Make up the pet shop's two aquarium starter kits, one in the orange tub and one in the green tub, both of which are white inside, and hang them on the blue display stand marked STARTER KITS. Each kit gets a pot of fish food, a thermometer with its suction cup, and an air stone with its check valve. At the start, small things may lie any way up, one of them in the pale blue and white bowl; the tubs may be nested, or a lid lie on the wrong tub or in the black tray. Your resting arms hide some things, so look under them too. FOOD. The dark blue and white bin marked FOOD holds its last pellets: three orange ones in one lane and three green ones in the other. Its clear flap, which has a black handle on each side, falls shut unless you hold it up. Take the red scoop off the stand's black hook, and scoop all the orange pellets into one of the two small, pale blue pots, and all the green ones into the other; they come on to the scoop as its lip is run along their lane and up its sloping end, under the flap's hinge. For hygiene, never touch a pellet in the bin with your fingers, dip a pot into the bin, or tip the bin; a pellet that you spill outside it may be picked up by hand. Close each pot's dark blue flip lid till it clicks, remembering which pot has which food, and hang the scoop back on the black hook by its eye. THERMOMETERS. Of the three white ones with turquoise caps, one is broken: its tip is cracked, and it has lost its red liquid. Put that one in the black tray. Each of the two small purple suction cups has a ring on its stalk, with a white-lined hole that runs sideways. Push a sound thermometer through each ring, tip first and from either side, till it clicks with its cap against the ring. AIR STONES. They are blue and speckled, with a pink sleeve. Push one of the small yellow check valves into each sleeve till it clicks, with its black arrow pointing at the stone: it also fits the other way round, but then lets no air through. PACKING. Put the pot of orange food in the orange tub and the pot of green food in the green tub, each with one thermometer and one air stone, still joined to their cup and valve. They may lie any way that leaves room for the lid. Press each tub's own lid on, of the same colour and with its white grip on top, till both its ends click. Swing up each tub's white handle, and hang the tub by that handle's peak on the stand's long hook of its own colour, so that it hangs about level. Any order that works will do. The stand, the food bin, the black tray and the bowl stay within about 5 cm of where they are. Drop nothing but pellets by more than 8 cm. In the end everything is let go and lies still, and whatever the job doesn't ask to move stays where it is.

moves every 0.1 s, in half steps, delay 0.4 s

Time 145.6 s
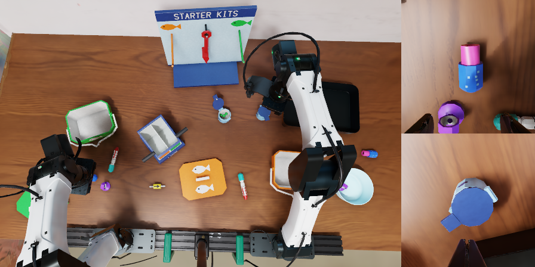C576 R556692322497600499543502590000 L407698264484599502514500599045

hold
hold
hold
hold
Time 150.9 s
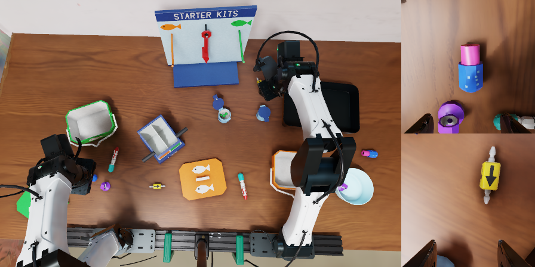C576 R557701342489596526589498545038 L407698264484599502514500599045

R507496519503510508500
R507496519504508507500
R508498516502508506500
R508498512502506506500
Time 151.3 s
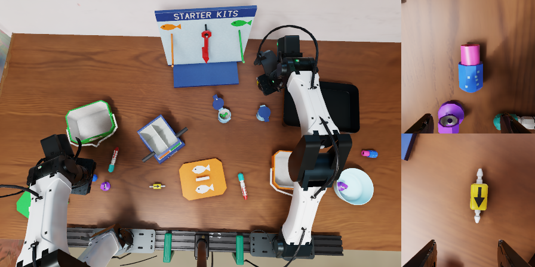C576 R557701346489595528591499541038 L407698264484599502514500599045

R507498507502504506500
R508498502500504504500
R508498502
R509498503
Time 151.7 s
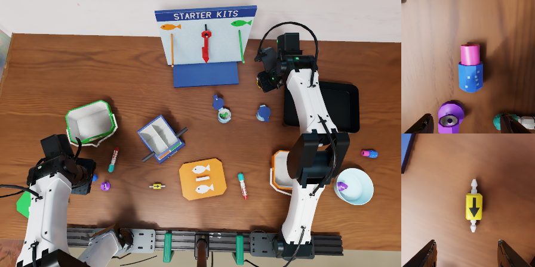C576 R557701349489595530593499537038 L407698264484599502514500599045

R508498505
R507498503
R504500500
hold
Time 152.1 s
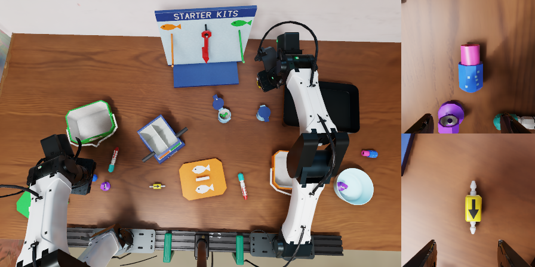C576 R557701350489595530593499536038 L407698264484599502514500599045

hold
hold
hold
hold
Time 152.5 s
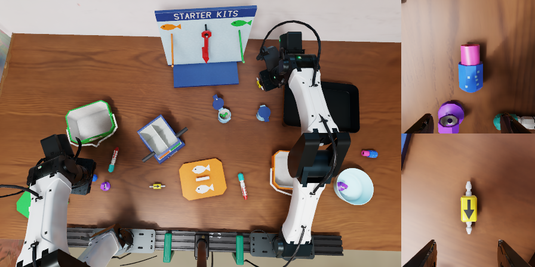C576 R558701350488595530594501535038 L407698264484599502514500599045

R499516506 L497516499500498500500
R498532508 L494532502500496500500
R497548514 L493552500
R494556513 L496564486492494495500
R495548508 L497554481490494495500
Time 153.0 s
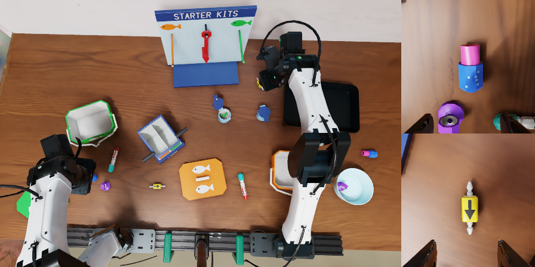C576 R558701350487594530594501535038 L407698264484599503514500599045

R494540509 L500546481492494495500
R492530510502498499500 L499542484493496497500
R493524512 L500542481493496497500
R491522508 L500538481493496497500
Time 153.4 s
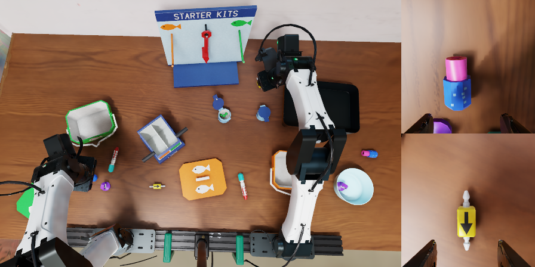C576 R558707352487594531594501535038 L406704267483598505513497599045

R492522503 L500532481493496497500
R492524503 L501530483493496497500
R492522505 L501532483493496497500
R492524505 L501532480493498497500
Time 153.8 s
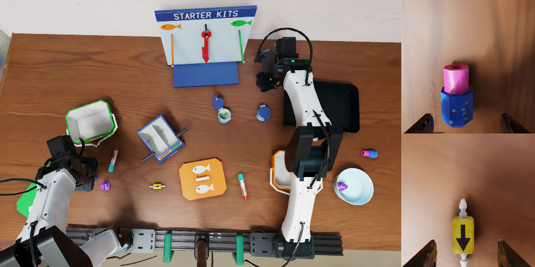C576 R558711354487594531594501535038 L405708267483598505512497599045

R492522505 L501530480492498495500
R492514505 L501524480492498495500
R493504507 L503520482493498497500
R494500506 L504516483495498496500
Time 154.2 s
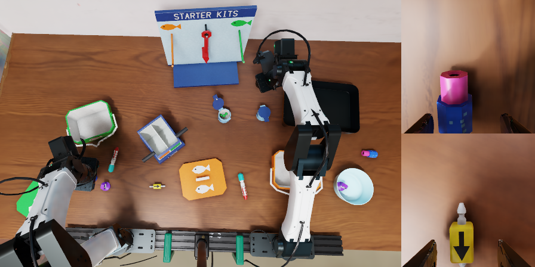C576 R558714354487594531594501535038 L404711267482598505512497599045

R494500506 L504516483493498497500
R494500506 L504516483493498497500
R495500503 L504516483493498497500
R495502503 L503512486
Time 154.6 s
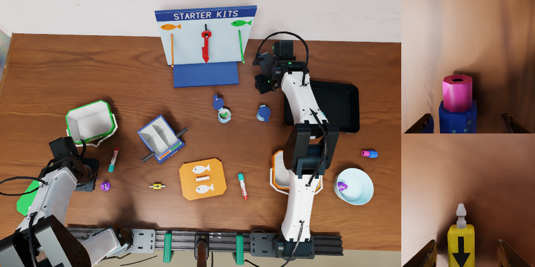C576 R558716354487595530594502535038 L404712267483598504511498599045

R495498503 L502506492
R497498502 L501504497
hold
hold
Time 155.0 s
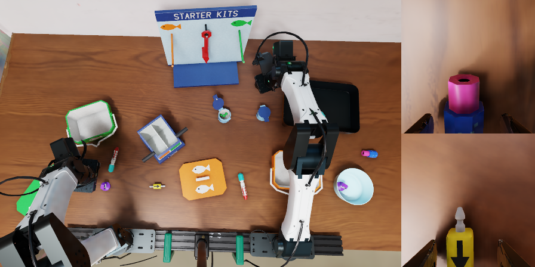C576 R558716355487594530594501535038 L404714265484599502510500599045

hold
hold
R502500499500500500462 L500498500501500502460
R502500499500500500462 L499500498501500502460
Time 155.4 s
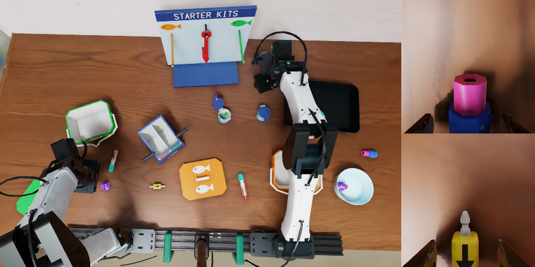C576 R557716355487594531593501535038 L405714265484599501510500599045

R502500499500500500485 L500498500501500502477
R502502499500500500486 L500498500500500500477
R502502499500500500486 L500498500500500500477
R503480491 L503476501
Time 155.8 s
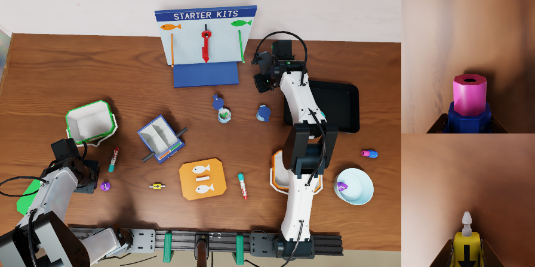C576 R557716355487594531593501535015 L405714265484599501510500599023

R508460483 L507454500
R507440470497500502490 L513430506506502501490
R506418458 L512414526515504502490
R498412444501500509490 L526410533522508498490
R490414433501500513490 L547416532526514493490
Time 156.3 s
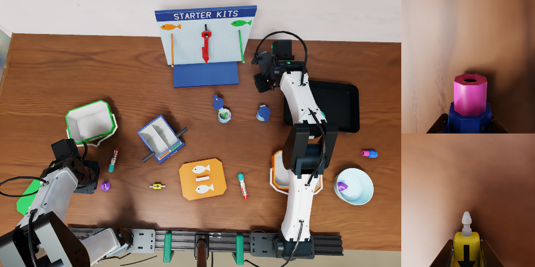C576 R557716355487594531593501535015 L405714264485599500510501599023

R487432439500500514490 L548430531524514489490
R482442438497500518490 L557432530526516485490
R476450430495500522490 L565432527529518482490
R473448420495500525490 L577426527532522479490
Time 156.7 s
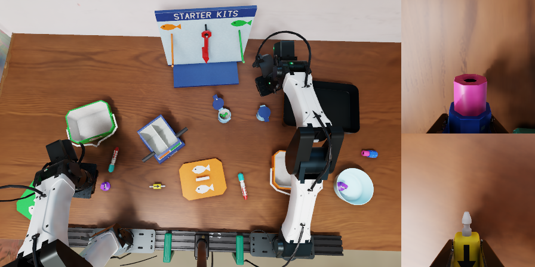C576 R557712349487596526593503535015 L408705261485599499511503599023

R466438422496500527490 L575428528532522479490
R462436422494502528490 L574432526530522481490
R458436420492502529490 L573434522528520480490
R464448433495500525490 L558444520522516483490
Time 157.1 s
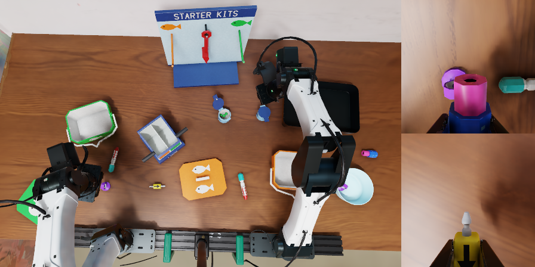C576 R554706337480596521593511536015 L417696261492599510519492598023

R461450435493500526490 L561442521524516482490
R455450427491500527490 L568440518523518480490
R448444419489500531490 L578432514526520478490
R453448435493500526490 L563440517523514480490
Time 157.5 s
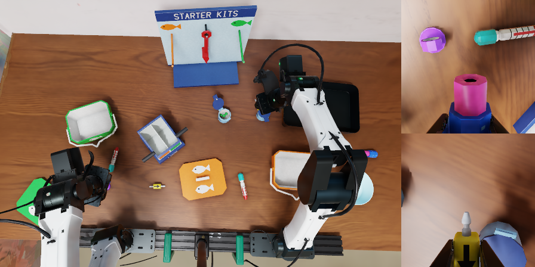C576 R550700327472594518592521534015 L426689261500598520527481594023

R446446437494500528490 L565442513523514480490
R440448429490500528490 L570440510522516479490
R434444419487498532490 L580434506525520477490
R445450436490498528490 L565440506520516480490
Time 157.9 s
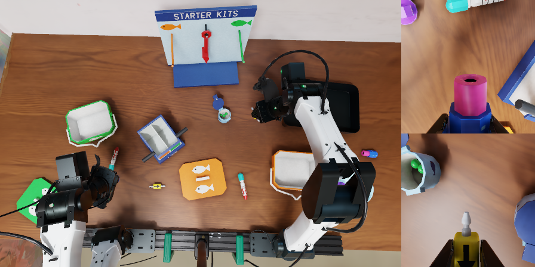C576 R545695316461591513589533532015 L435683262510595529534469589023

R441448438491500530490 L565444506519514478490
R435448435487500532490 L567444505519516478490
R426442426484500534490 L574438505524518478490
R441448441488500529490 L560444504520514480490
